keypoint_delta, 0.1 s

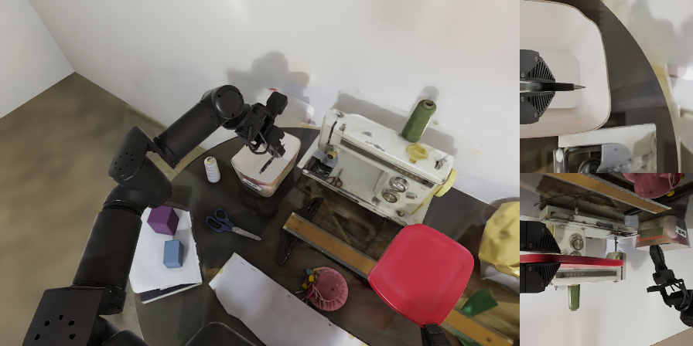R 348 699 53, -10 4 99, 0 -100 4, 11. L 43 782 584, 20 94 28, 82 -1 -58, 11. Camera 899, -1 84 54, 100 1 0

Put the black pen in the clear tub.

R500500500500489501500511500 L499537499489502506508501493
